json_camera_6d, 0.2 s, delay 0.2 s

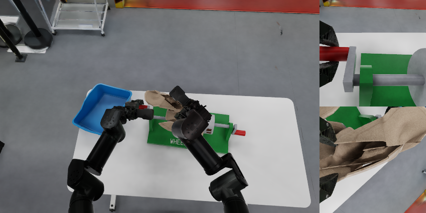R 108 15 1256, -17 -3 99, 70 -71 10, 53. L -96 3 1418, 29 -10 95, -9 99 13, 27. Camera 1354, -2 -45 -89
{"right": {"position": [0.108, 0.015, 1.256], "rotation": [-0.695, -0.706, -0.138, 0.699, -0.708, 0.100], "gripper": 0.053}, "left": {"position": [-0.096, 0.003, 1.418], "rotation": [0.952, 0.121, -0.281, -0.086, 0.987, 0.134], "gripper": 0.027}}

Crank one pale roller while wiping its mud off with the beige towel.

{"right": {"position": [0.105, 0.023, 1.261], "rotation": [-0.695, -0.708, -0.129, 0.698, -0.707, 0.119], "gripper": 0.014}, "left": {"position": [-0.099, 0.025, 1.431], "rotation": [0.953, 0.119, -0.277, -0.092, 0.990, 0.107], "gripper": 0.000}}
